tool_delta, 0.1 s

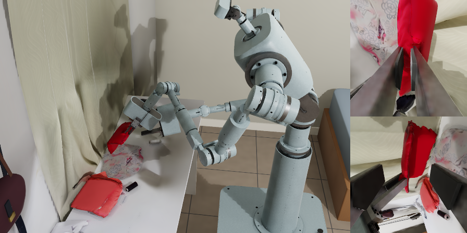R -157 1139 1581, -97 20 -14, 21 98 -6, 70. L -215 1132 1532, -52 84 14, -82 -54 21, 9. Base. Head 0 66. Camera 1298, 0 56 83, 100 0 0

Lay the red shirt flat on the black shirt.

R500500500500500500497 L500500500500500500491 B500500500
